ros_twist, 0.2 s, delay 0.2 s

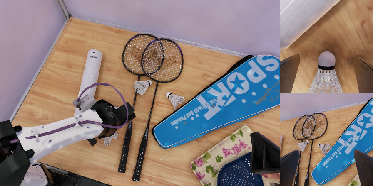R 256 -243 381, 97 16 -17, 9 -93 -36, 87. L 237 192 23, 18 48 -86, 86 -50 -10, 86. Camera 145 6 745, 36 10 -93, 28 -96 0

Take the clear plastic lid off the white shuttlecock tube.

right_twist: {linear: {x: 0.000, y: 0.000, z: 0.000}, angular: {x: 0.00, y: 0.00, z: 0.00}}
right_gripper: {position: 0.087}
left_twist: {linear: {x: 0.043, y: 0.025, z: 0.170}, angular: {x: -0.02, y: -0.08, z: -0.11}}
left_gripper: {position: 0.087}
